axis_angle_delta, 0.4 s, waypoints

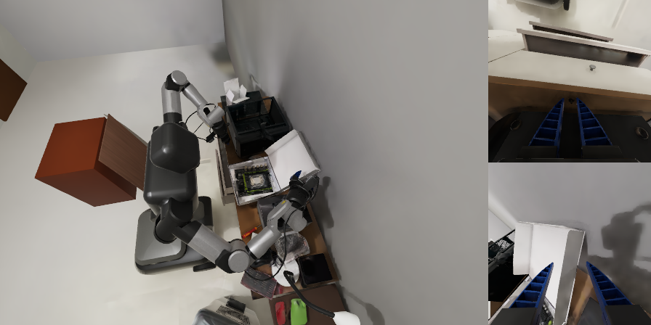R 612 -82 216, 60 70 -39, 63 -72 -31, 66. L 268 363 16, 22 4 -97, -19 98 -1, 24. Camera 219 -460 1120, 10 50 -86, 98 -20 0

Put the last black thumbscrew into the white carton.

right position: 0.0 0.0 0.0; rotation: -0.81 0.23 0.54 0.1; gripper: 6.6
left position: 0.1 0.1 -0.2; rotation: 0.40 -0.67 0.62 0.1; gripper: 2.5
